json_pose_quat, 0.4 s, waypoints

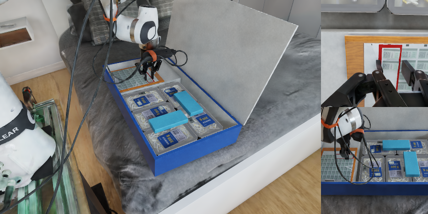R 476 439 98, -12 4 -99, -99 -4 12, 36. Camera 216 -453 682, 24 72 -65, 91 -40 -11
{"arm": {"position": [0.476, 0.439, 0.098], "rotation": [0.026, 0.719, -0.692, -0.060], "gripper": 0.036}}

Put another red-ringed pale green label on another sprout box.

{"arm": {"position": [0.477, 0.440, 0.099], "rotation": [0.024, 0.723, -0.688, -0.061], "gripper": 0.034}}
